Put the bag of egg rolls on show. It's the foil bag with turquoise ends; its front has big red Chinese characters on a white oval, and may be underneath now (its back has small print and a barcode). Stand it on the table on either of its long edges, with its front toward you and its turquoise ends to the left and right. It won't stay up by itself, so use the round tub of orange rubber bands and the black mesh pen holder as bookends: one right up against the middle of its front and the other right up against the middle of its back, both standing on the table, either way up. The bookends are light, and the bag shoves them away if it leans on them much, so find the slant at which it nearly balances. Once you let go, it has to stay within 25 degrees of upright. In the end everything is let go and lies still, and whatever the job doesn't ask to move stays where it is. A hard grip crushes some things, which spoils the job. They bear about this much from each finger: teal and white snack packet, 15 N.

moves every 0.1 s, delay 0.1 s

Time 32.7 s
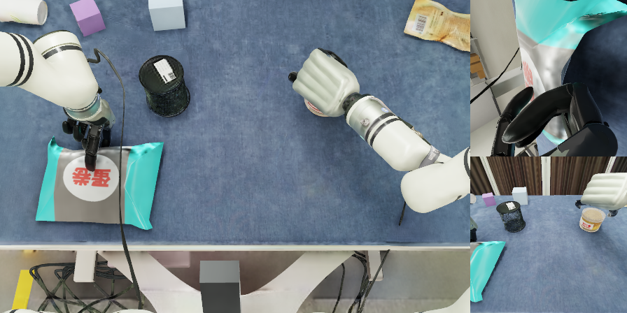C566 R542695369517594530413500550089e587607305 L437707336519566427505573568039e424590313

L500497500500500500491
L500492500500500500491
L500487501501500500491
L500478502501500500491
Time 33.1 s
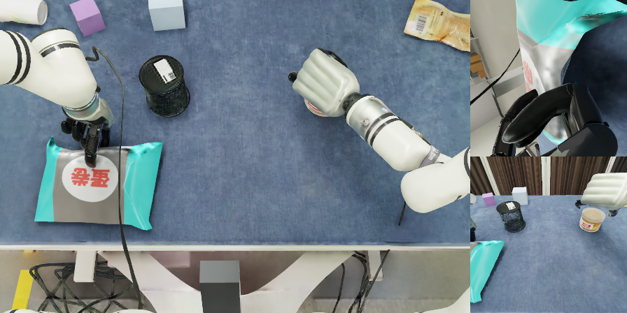C566 R542695369517594530413500550089e587607305 L437706336519566427505574568031e424589313

L501471502500500500491
L501468502501500500491
L501469502501500500495
L500481502500500500495
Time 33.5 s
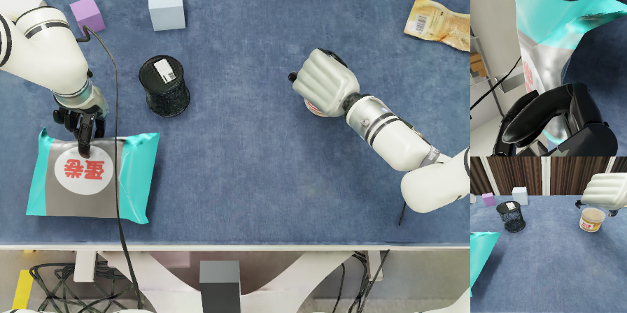C566 R542695369517594530413500550089e587607305 L437695336520566427504573568029e421581311

L501493502500500500495
L501499501501500500505
hold
hold
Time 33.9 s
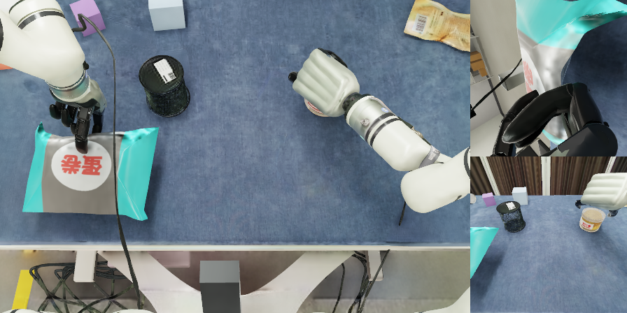C566 R542695369517594530413500550089e587607305 L437692336520566428504573568029e421578310

hold
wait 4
L504499503505500500500
L508499506509499500500
L513498508514501501500
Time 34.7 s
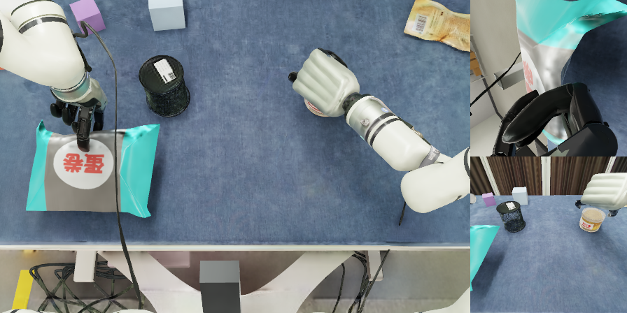C566 R542695369517594530413500550089e587607305 L438691337521570432503569572029e421576310

L515498510518501501500
L516497509518503501500
L513496509518502502500
L516496508519501501500
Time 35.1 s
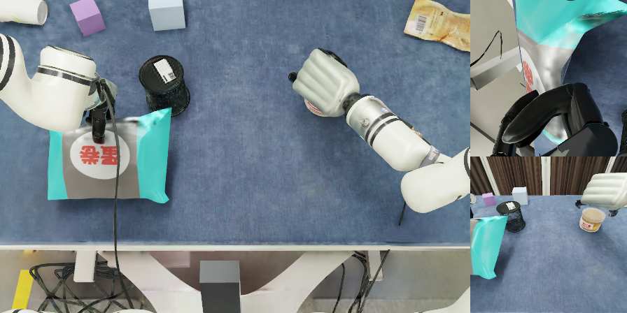C566 R542695369517594530413500550089e587607305 L444690341523585452501549587029e424575311

L516496507519500501500
L516495505518500501500
L516495505518499501500
L517495505519499501500
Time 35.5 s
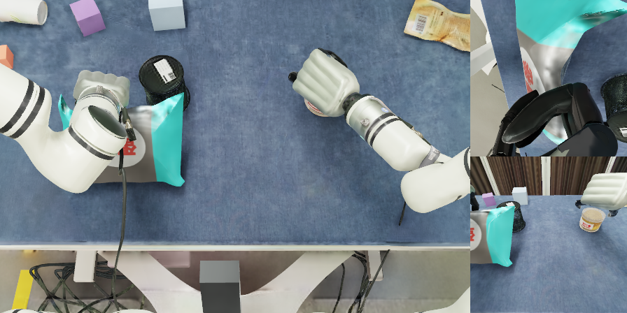C566 R542695369517594530413500550089e587607305 L451688345523595478499523597029e428584314

L516495503519499501500
L516495501518500501500
L516495501519500501500
L515496501519499501500
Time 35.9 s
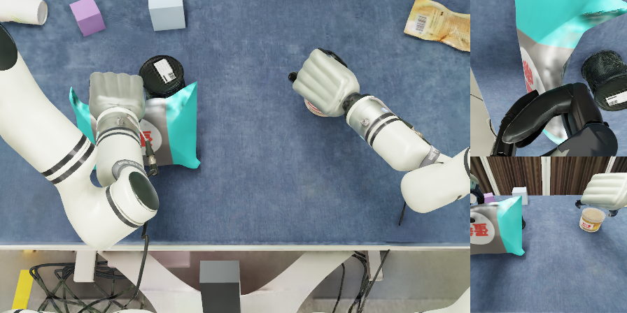C566 R542695369517594530413500550089e587607305 L457685347523597505497495600029e439599316

L515497500519498501500
L515498500519498501500e537538486
L514499500519499500500e535534482
L510502506515499501500
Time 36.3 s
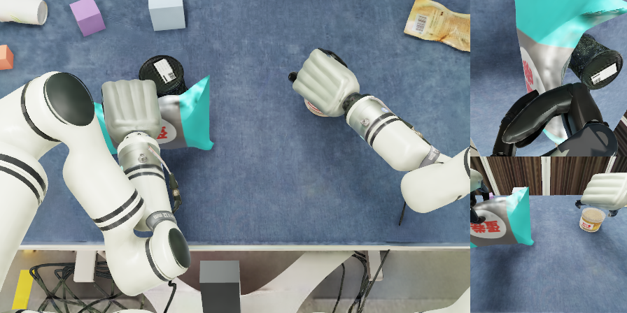C566 R542695369517594530413500550089e587607305 L463684348523592533493468595029e452615311

L506506510510499501500
L504505509507500500500
L502505507503500500500
L500505507
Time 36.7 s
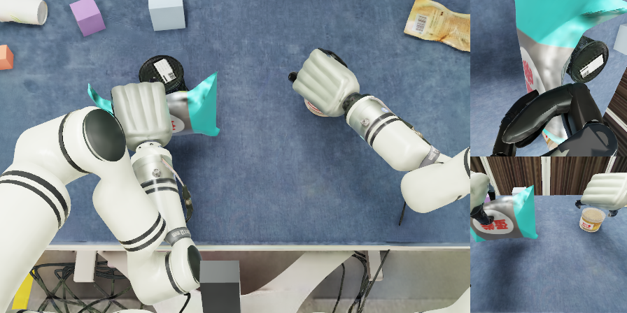C566 R542695369517594530413500550089e587607305 L466685351522587545493456589029e458623307

L499505506
L499505506e507499499
L498505506e508499499
L500504506501500501500
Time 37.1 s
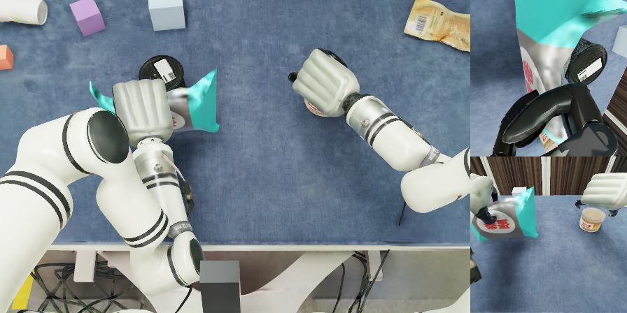C566 R542695369517594530413500550089e587607305 L465687354522586545493455589029e459622307

L500503504
hold
hold
hold
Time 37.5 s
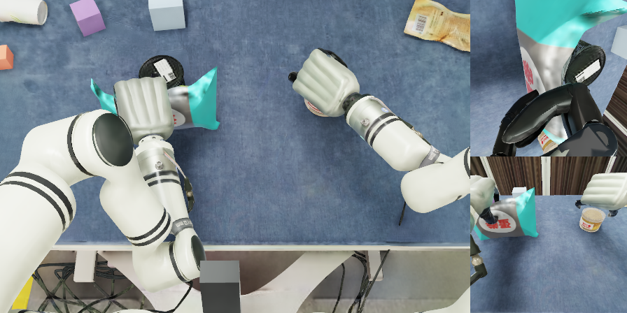C566 R542695369517594530413500550089e587608305 L465688356522586546493455589029e460623306

hold
R501509501 L500501503
R502518503 L500502506500501500500
R503523503 L500503508
R503523505 L499502509501501499500
R505518508 L499502508
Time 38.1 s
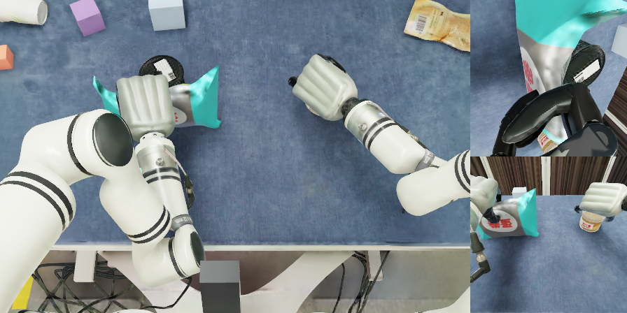C566 R543701371517594530413500550089e585613304 L466689358523586546494455589029e460622306

R507512510 L499502506
R508506512 L499501504500500500530
R507505511 L498500502500500500530
R504503506499500500460 L498500501500500500515
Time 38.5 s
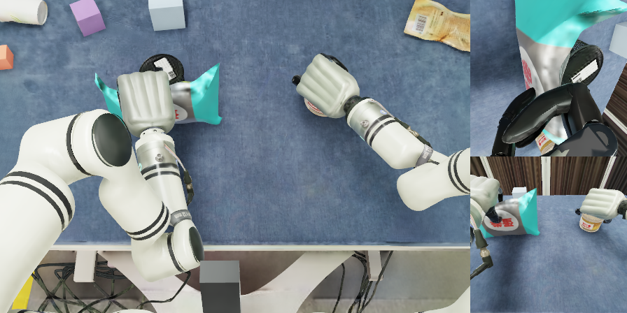C566 R545705375517594530413500550089e583617303 L466690360523586546494454589035e459623307

R500501502499499500460 L499501500500500500505
R499500500500499500460
R500500500500500500460
R500500500500500500460
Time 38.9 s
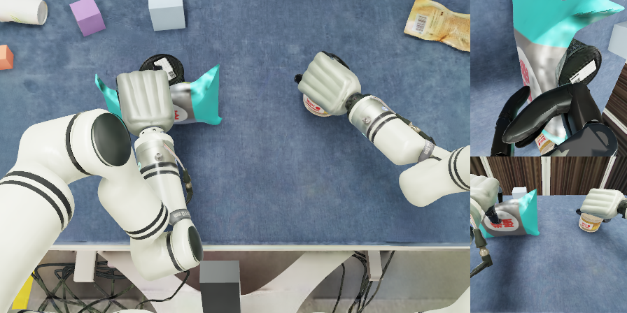C566 R546706376516594529413500550081e582617303 L466690360523586546495454588047e459622307

L500494499
L500488499
L499476500
L498469500e502475511
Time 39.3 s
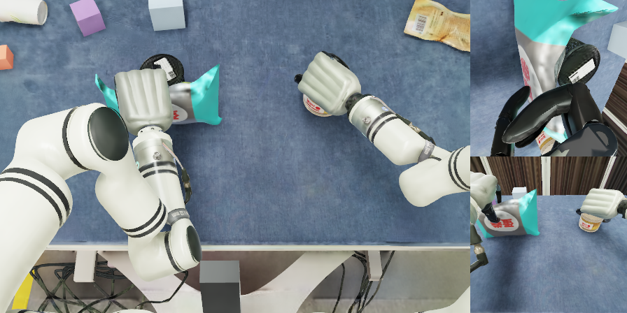C566 R546706376516594529413500550081e583617303 L466687359523586546494454589047e459620308

R500495500 L488468499e498474512
R500490500 L480469497
R500491502 L483480498
R500488503 L478488498
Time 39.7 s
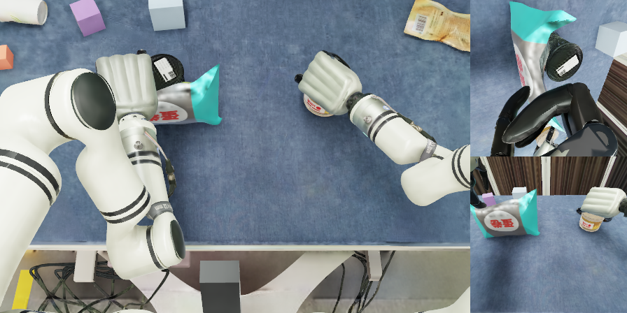C566 R546705376517594529413500549081e583615304 L461676358524586546494454589047e456611312

R500484501 L470490497
R500481503 L464488497e486491505
R500482502 L464492498e488492503
R499482502 L462495499
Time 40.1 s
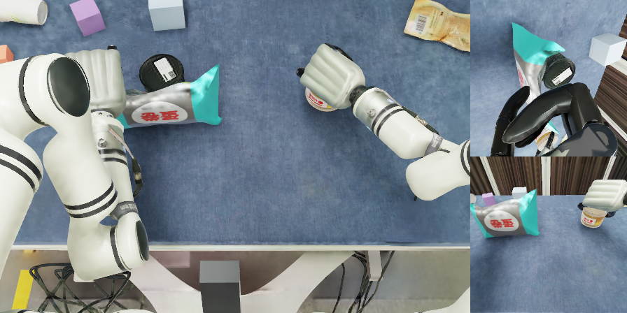C566 R546699376517594529413500549081e585610305 L449672357525585546494454589047e450608314

R500482502 L462496499
R499488502 L476497499
R500494502 L476499499
R499498501 L472500500e489500500
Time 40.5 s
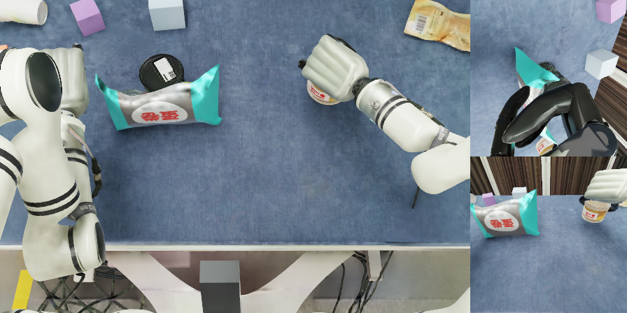C566 R546694376517594529413500550081e587606306 L437671357524585546494454589047e444606315

R500498501 L468500500e489500500
R499498501 L474500500
R499498501 L486500500
R500498501 L488500500
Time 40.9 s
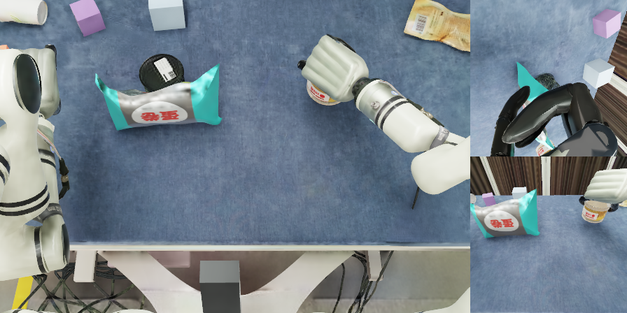C566 R546694376517594529413500549081e587605306 L427671356523586546494454589047e439606315

R500498501 L488500501
L486500500
L490499501
L491499501
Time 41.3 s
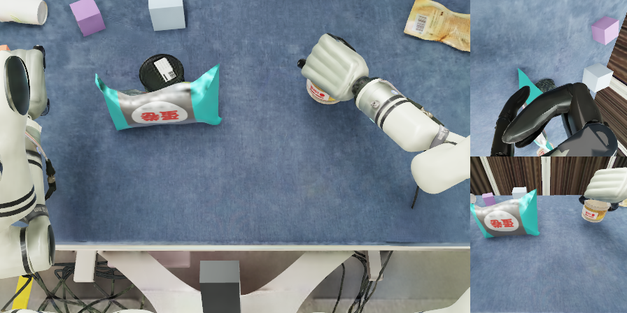C566 R546694376516594529413500550081e587605306 L423671356524586546494454589047e437606315

L492499501e503501500
L492500500e503501500
L493500501
L495500501
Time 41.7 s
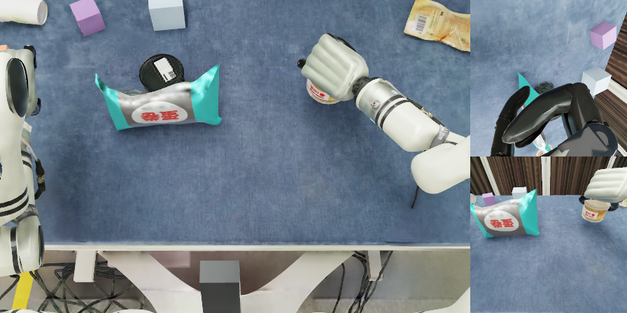C566 R546694376516594529413500550081e587605306 L419671356523586546494454589047e437606315

L496500500
hold
hold
hold
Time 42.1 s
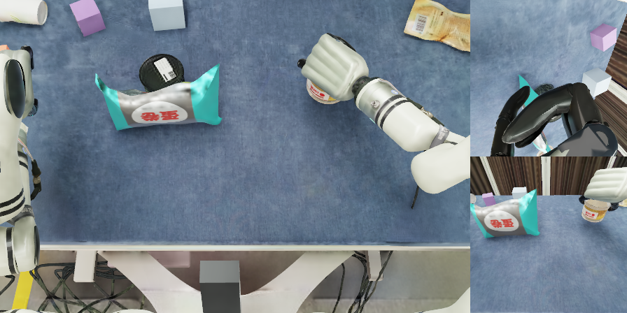C566 R546694376516594529413500550081e587605306 L418671356523586546494454589047e436606314

hold
R489500491500497500490
R478501482499494500490
R472502476498493500490
R472502476498493499490
R471502476498493500490
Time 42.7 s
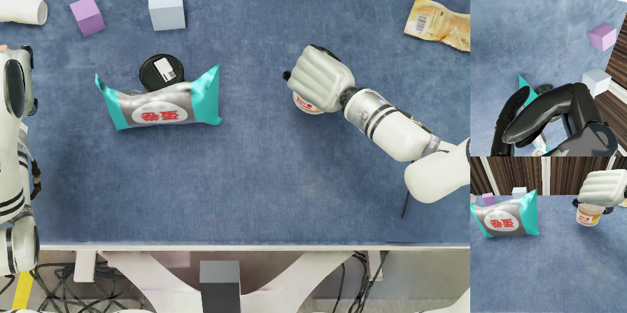C566 R537694369515594529410501543081e586605306 L418671356523586546494454589047e436606314

R480502484499495501490
R480502483499495500490
R476502479499493499490
R469503474498492501490
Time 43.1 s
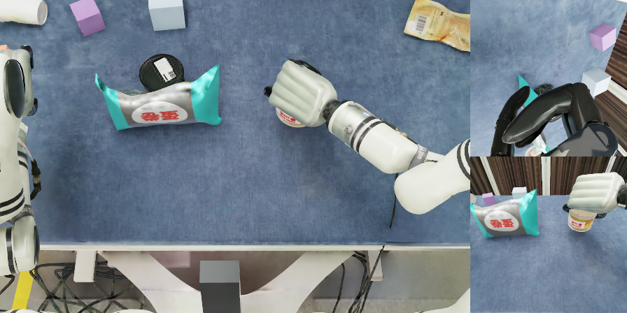C566 R528694362513595530406502535081e584605307 L418671356523586546494454589047e436606314

R481503483499495500490
R480503484499495500490
R474503481499494500490
R468503476498492501490
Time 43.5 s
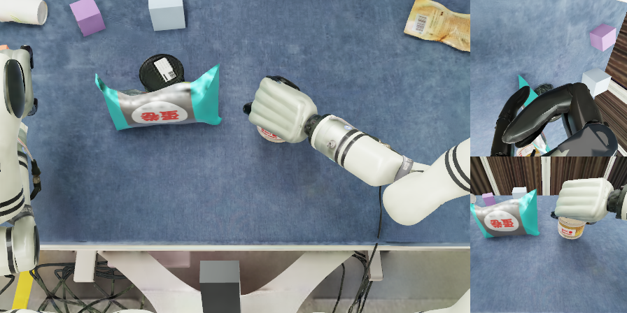C566 R519694355511595530404503527081e582606308 L418671356523586546494454589047e436606314

R479502484499495501490
R479503486500495500490
R472504483499493500490
R465503479499492501490
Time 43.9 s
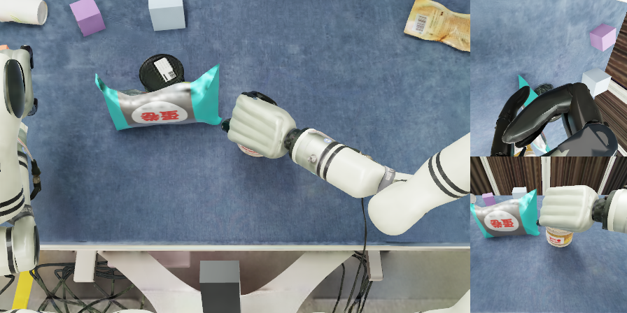C566 R509695349508595530402503519081e578608309 L418671356523586546494454589047e436606314

R478502487499495500490
R477503488499495501490
R471504489500494500490
R464505485500492500490
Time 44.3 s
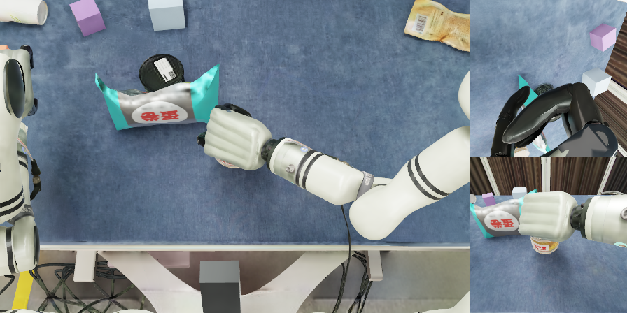C566 R499696343505595530401502511081e573610310 L418671356523586546494454589047e436606314

R476504490500495501490
R477505493501495501490
R470506493501493500490
R463505490501491500490
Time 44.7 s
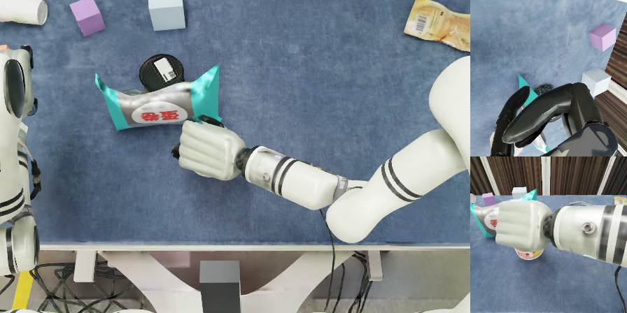C566 R487697340502595532400501503081e566613311 L418671356523586546494454589047e436606314

R476504494500495500490
R477507498500495501490
R471511502501494501490
R477508500502494500490
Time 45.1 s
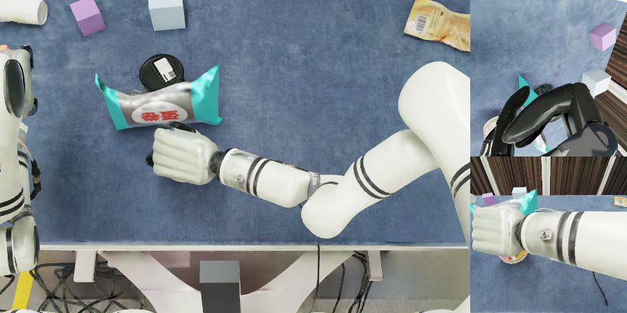C566 R476700339498595532400500494081e559616311 L418671356523586546494454589047e436606314

R487510505501497499490
R492514513500498500490
R494512514
R498509513
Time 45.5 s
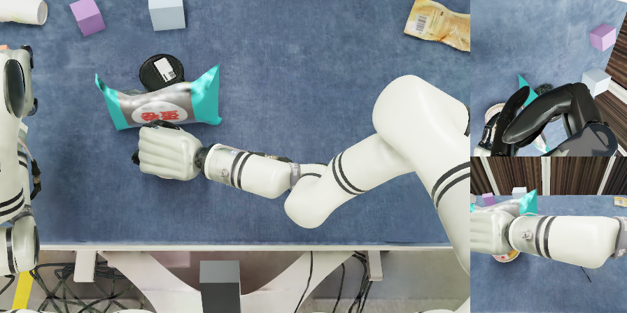C566 R470703342496594533400499491081e554619310 L418671356523586546494454589047e436606314

R499506510
R499504508
R499503503
R500502499
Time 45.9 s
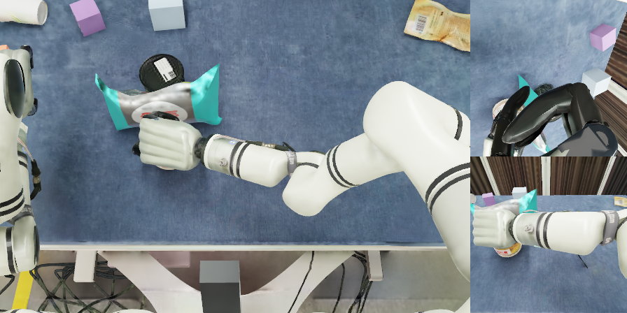C566 R470705348496594534401499490081e552620309 L418671356523586546494454589047e436606314

R500502497500500499521
R500502498500500499521
R500502499499500500516
R500502499499500500506
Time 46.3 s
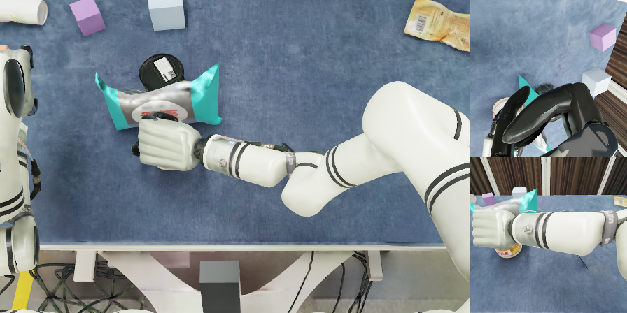C566 R470705347496594534401500490087e552620309 L418671356523586546494454589047e436606314

R500502498
R500502498
R500501498
R500494498
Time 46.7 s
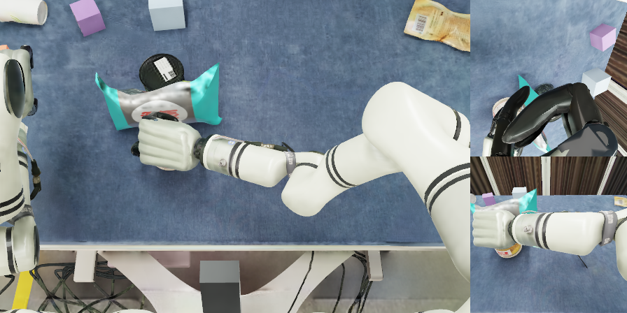C566 R470705347497594534401500490088e551620309 L418671356523586546494454589047e436606314

R501487497
R501475496
R502469493
R505463492
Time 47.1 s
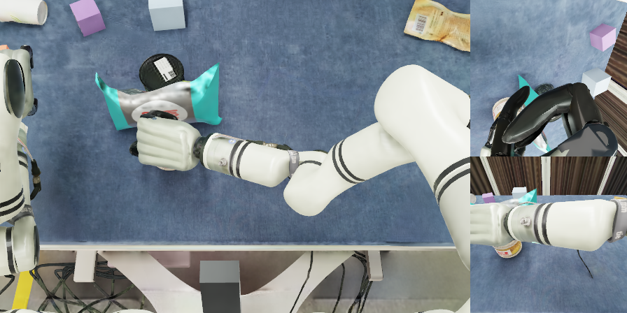C566 R470699345497594534401501489088e555614312 L418671356523586546494454589048e436606314

R509460492
R514455494
R519452496
R521451498
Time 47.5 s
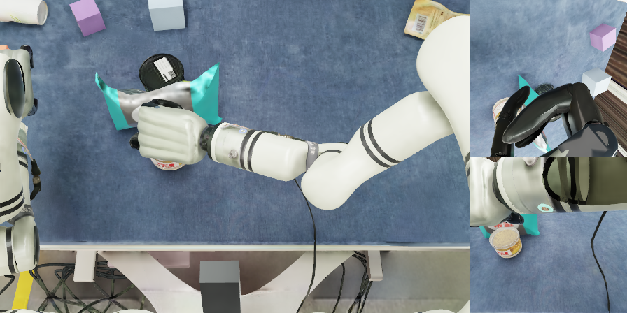C566 R475682341497594533401501489088e562600315 L418671356523586546494454589048e436606314

R522450498
R520455498
R518459498
R510477498
